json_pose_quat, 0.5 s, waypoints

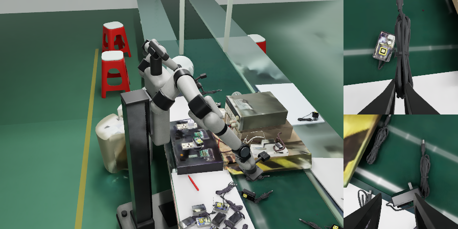R 344 -487 133, 44 16 -89, 19 -98 -9, 39. L 498 331 128, 60 -43 -68, -39 -89 21, 10. Base. Camera -473 -1369 1277, 33 76 -56, 92 -39 0
{"right": {"position": [0.344, -0.487, 0.133], "rotation": [0.064, -0.967, -0.083, -0.231], "gripper": 0.039}, "left": {"position": [0.498, 0.331, 0.128], "rotation": [0.177, 0.905, -0.147, 0.358], "gripper": 0.010}, "base": [0.000, 0.000, 0.000]}

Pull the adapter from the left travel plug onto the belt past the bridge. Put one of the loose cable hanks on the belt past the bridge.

{"right": {"position": [0.363, -0.530, 0.102], "rotation": [0.021, -0.973, -0.110, -0.202], "gripper": 0.040}, "left": {"position": [0.544, 0.361, 0.100], "rotation": [0.118, 0.914, -0.166, 0.352], "gripper": 0.000}}
